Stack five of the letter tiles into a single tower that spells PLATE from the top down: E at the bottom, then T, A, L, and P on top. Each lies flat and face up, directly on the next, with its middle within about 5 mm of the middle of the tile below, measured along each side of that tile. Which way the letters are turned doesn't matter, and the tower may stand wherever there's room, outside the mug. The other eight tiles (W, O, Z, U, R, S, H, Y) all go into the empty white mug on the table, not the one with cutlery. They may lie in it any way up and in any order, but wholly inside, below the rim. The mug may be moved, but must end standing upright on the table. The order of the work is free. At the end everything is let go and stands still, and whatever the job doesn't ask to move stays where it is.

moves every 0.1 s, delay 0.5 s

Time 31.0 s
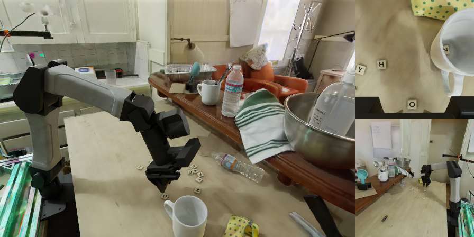C528 R495612346539590482457500410034

R495507502
R494507502
R495507502
R495507502
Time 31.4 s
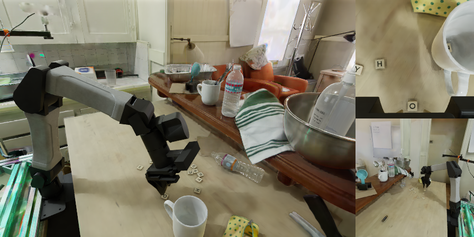C528 R494614347539590482457500410034

R496505502
R497502501
hold
hold
hold
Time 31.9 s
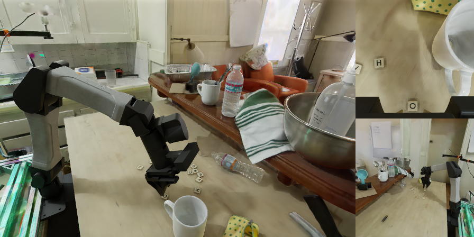C528 R494615347538591481457500410034

hold
hold
R502505500
R503509500
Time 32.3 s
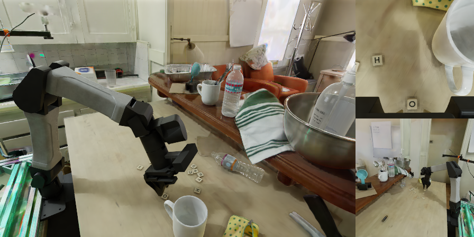C528 R493616347538590480456499410034

R502511500
R500514500
R500512500
R500514500
R500516500
R499518501501499503500
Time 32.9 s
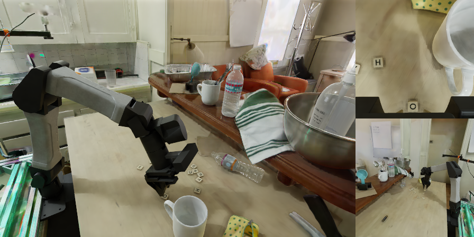C528 R494617347540590480456500410034

R498517501501499504500
R498515500501499504500
R498514501501499504500
R498514501501499504500
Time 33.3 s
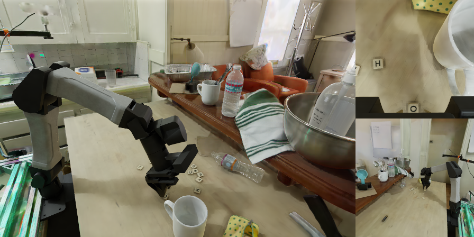C528 R495618347541589480456500410034

R498513501501499504500
R498513501501499504500
R499512501501499504500
R499510501501499503500
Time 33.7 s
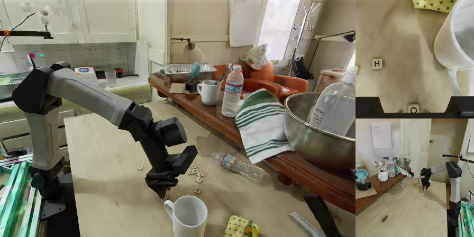C528 R495619347541589480456500410034

R500505500
R500501500
hold
R500500500500500500476
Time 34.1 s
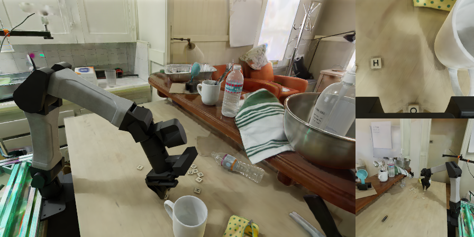C528 R494621347539590480456499410034

R500501500500500500476
R500501500500500500490
hold
hold
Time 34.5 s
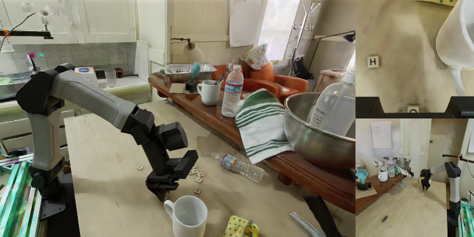C528 R494622347538590480456499410034

hold
R505485499500500495505
R510469499499500490500
R514452494499501488500
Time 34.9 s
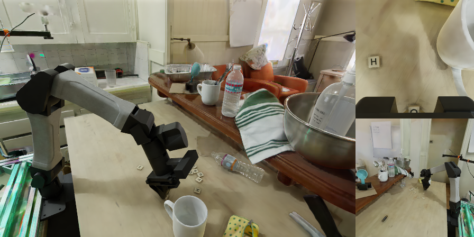C528 R494622347539590481456500410015

R518435489498503485500
R522425480498506486500
R522422474497508488500
R521426465497512490500
R522435460496514492500
R523453457497514496500
R521468456498514499500
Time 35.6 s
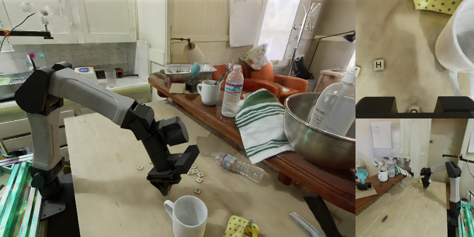C528 R498610346543588480455501411015

R517477460498512499500
R515484460498509499500
R514488459498507501500
R512502463499504502500
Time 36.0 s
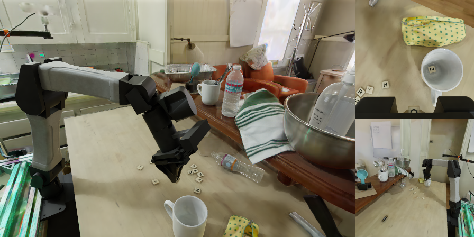C528 R504592337545585475447502415015

R510516469500501503500
R505525482
R505524492
R502521497
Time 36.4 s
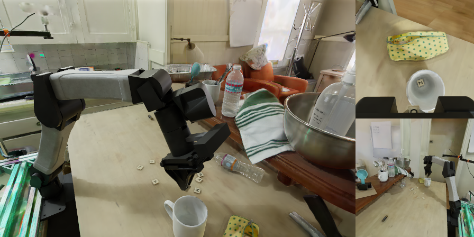C528 R509589325539587471440500420015

R496513499
R498502498
R498497498500500497500
R498494498500500496500
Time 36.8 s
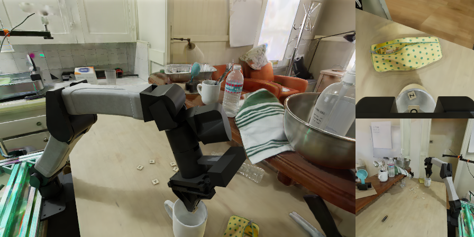C528 R514598318536588470438498421015

R498491498500500496500
R497490498499500497500
R496490497
R496493497
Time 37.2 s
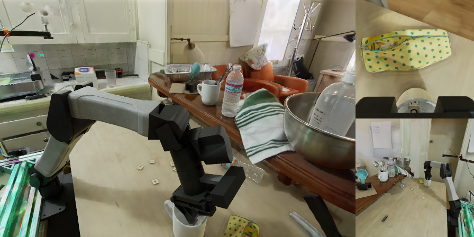C528 R513608318533590472439497421015

R495494497
R495494497
R495494497
R495494497
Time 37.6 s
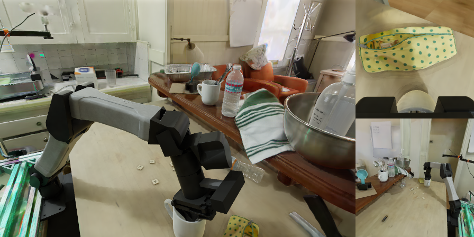C528 R514610319535590472439499420015

R495494497
R495494497
R495494497
R495494497
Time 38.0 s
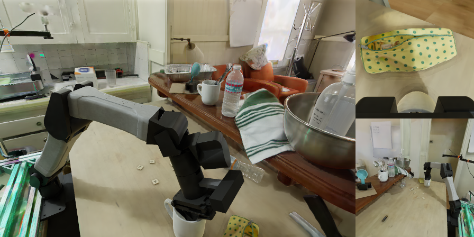C528 R514610319536589472440499420015

R496494497
R497494497
R498494497
R499494497
R500494498
R500494499
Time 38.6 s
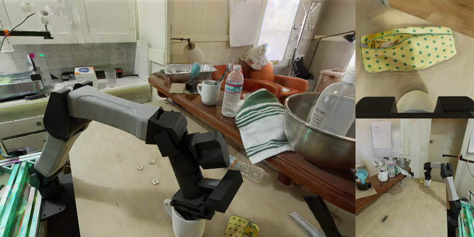C528 R513610319535589472440499420015

R501495500
R501495501
R501495501
R501496501
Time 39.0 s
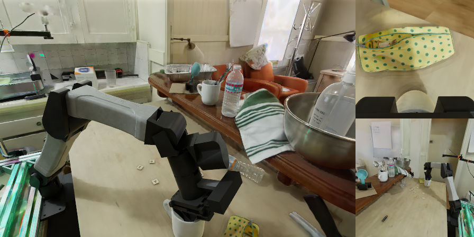C528 R513610318535589472439499421015

R502498501
R502499501
R502499501
R502499501
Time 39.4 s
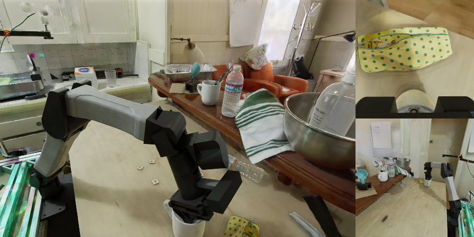C528 R512609318535589471439498421015

R502499501
R502499500
hold
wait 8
R500501501501500500514
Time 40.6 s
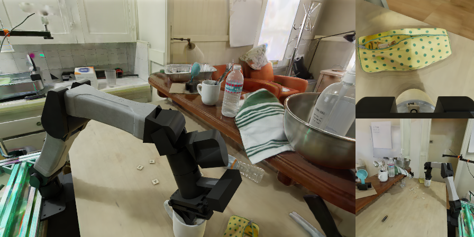C528 R513608318536589471439499421015

R500501501501500500508
hold
R499502501
R499503501
R499503501
R499502500
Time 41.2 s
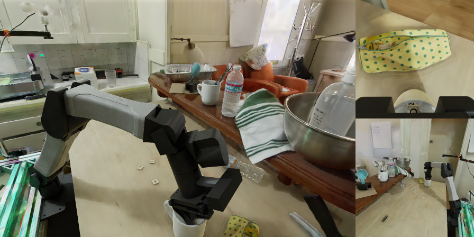C528 R513608318536589471439499421023

R499489500500500498500
R499476500498500495500
R504461500497500493500
R510448499496499491500
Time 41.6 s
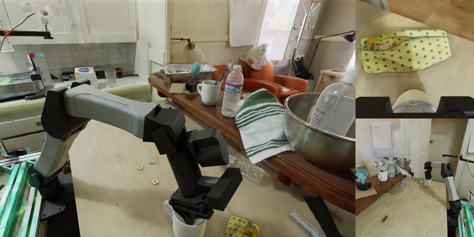C528 R513608318536589471439499421021

R511441504496496491500
R508445509497494494500
R503470524499491500512
R506493537499489503512
R504514539501489507506
R504523539501490508500
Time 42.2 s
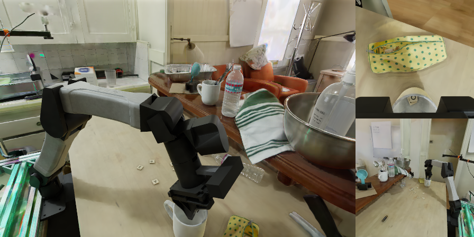C528 R514595318542586470439501421021

R505530535501490508500
R504535537501490508500
R504526527500492506500
R504526526500492505500
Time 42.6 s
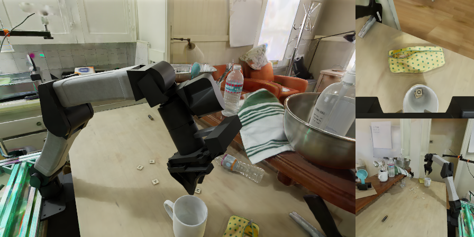C528 R514584327546585473446502416035

R507529525500492503500
R506535527500491504500
R504536530500492505500
R505532527500493503500
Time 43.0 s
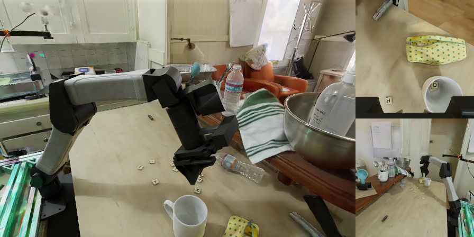C528 R515591338543588479455500411034

R505531523500494503500
R502528516500496504500
R501527511500497504500
R501528509500498504500
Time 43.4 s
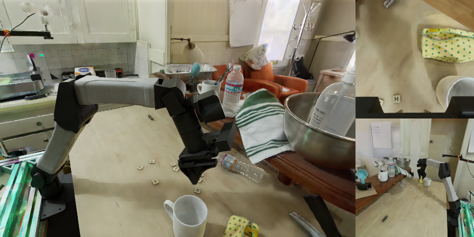C528 R518600345543589482461500408034

R499531508501499505500
R498530508500499505500
R498529508500499505500
R498529507500499505500
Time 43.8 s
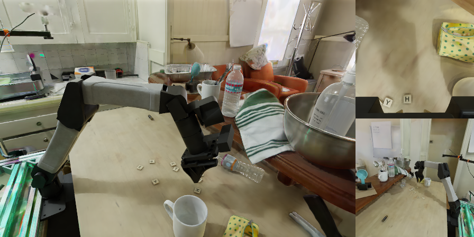C528 R520604350544588484465501406034

R499528507501499505500
R498528507501499505500
R498528507500499505500
R497527506500499506500
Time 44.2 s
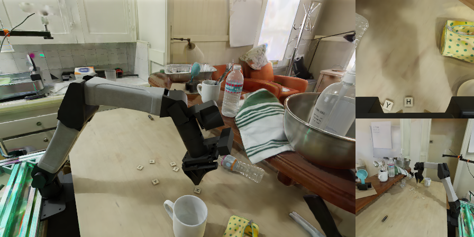C528 R520608351544589484465500406034

R497524506500499506500
R498523506500500505500
R498523506500500505500
R498523505500500505500
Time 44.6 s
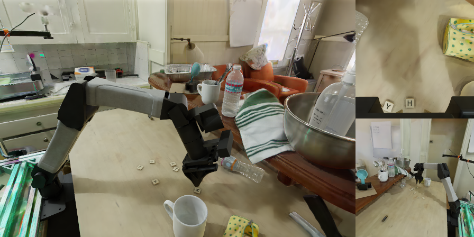C528 R520610352544589485466501406034

R498520504500500505500
R498513502500500503500
R499505500
hold
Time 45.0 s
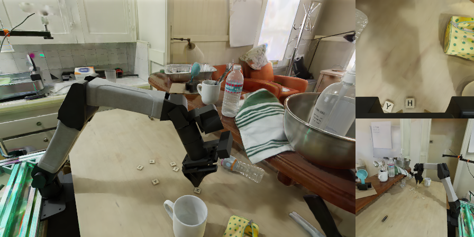C528 R520611352543589485466501406034

R501497500
R501497500
R500497499
R501497499
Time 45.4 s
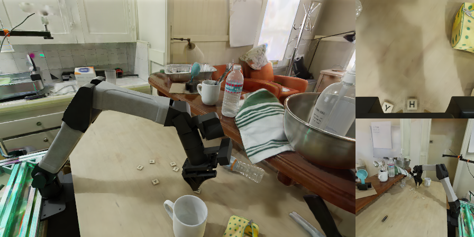C528 R519617353539591485466499406034

R500497500
R500497500
R500497499
R500497499
R500497500
R502502500
R503506500
R502509500
R501511500
R500510500
R500511500
R499514500
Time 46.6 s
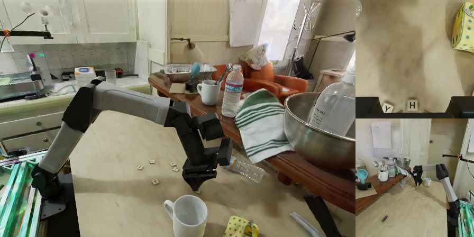C528 R520617353541590485466500406034

R498516500
R499514500
R499511500
R499510500
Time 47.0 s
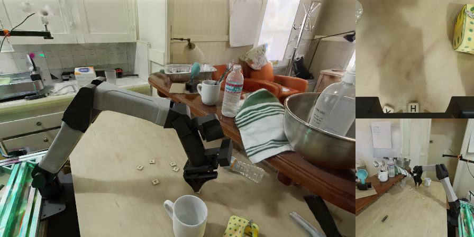C528 R521618353542590485466500406034

R499510500
R499510500
R498510500
R499509500
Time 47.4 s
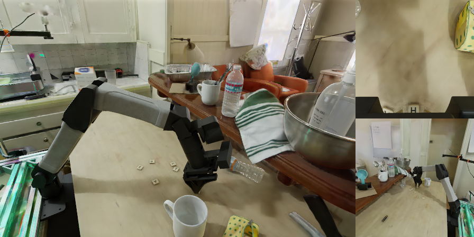C528 R521620353542590485466500406034

R498508500
R499505500
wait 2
R500501500500500501476
R500501500500500500476
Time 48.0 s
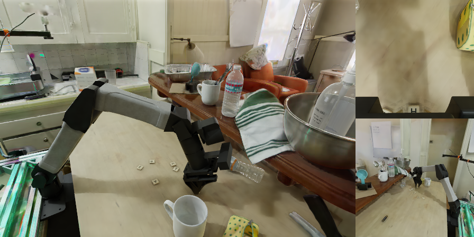C528 R521622354540590485466500406034

R500501499500500500488
R499501499500500501495
R499501499500500501495
hold
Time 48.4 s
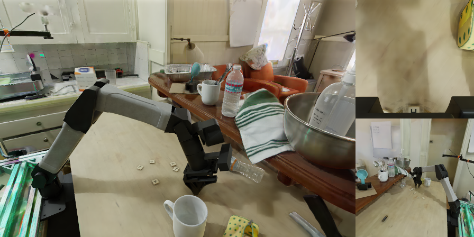C528 R521622354540590485466500406021

R504485499500500496505
R509470498500500491500
R509452493499502489500
R508434487499503486500
R505418477498507483500
R505424481498506484500
R501419472497509483500
R497423463497512485500
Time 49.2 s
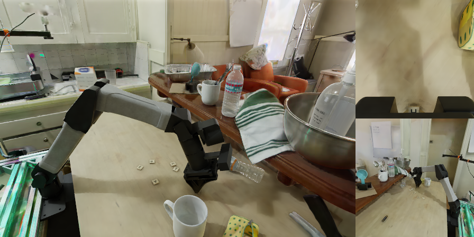C528 R521621354540590485466499406015

R492424456496514487500
R496436464497511488500
R495443464497510490500
R491451463498510493500
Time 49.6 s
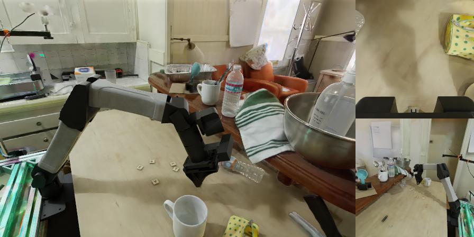C528 R521609350545587482463500407015

R492456464498509493500
R491469458499507495500
R486481457500505499500
R488487465500502500500
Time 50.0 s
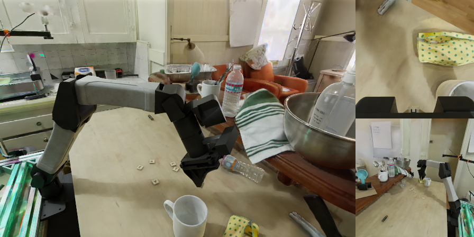C528 R519598339545586474452499412015

R492499473501499501500
R493509479502496501500
R497520488503495501500
R499526496503495502500
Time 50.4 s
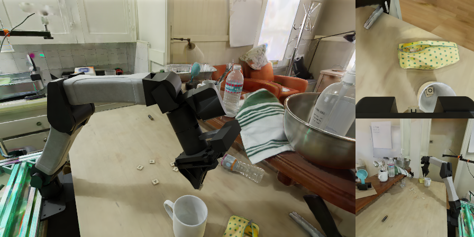C528 R515590327543585470444499417015

R499521500503496501500
R501513500502497499500
R500510500502498499500
R500506499502498499500
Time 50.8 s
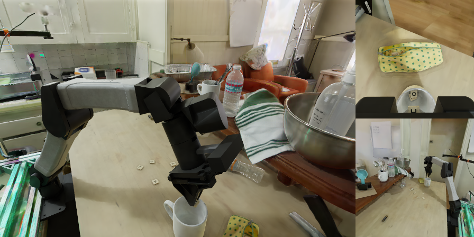C528 R513595319540586470443498418015

R500504499
R501503499
R499504498502498499500
R499502498
